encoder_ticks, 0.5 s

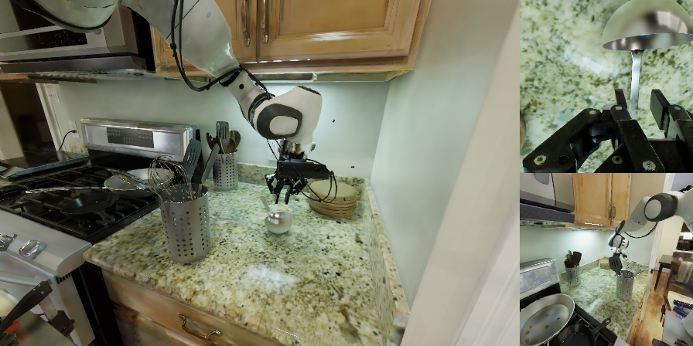R joints 0 36 -23 -101 38 132 -78, 637 -197 94, 12 20 -97, -55 83 10, 30. Camera 46 -390 404, 86 39 -33, 42 -91 2
2049,2459,1781,897,2476,3544,1159,30

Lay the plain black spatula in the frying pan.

2058,2126,1754,573,2527,3603,1163,30
